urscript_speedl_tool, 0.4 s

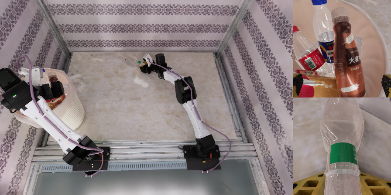R -19 937 800, -80 38 46, 51 3 86, 28. L -416 600 372, -17 75 64, 96 -1 27, 92. Camera 950, 2 87 49, 100 -2 0

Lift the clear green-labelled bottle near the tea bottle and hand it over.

speedl(in_tool([-0.003, -0.001, 0.000, 0.00, 0.00, 0.01]), a=5) # right
rq_move(248) # right
speedl(in_tool([0.000, 0.000, 0.000, 0.00, 0.00, 0.00]), a=5) # left
rq_move(0) # left
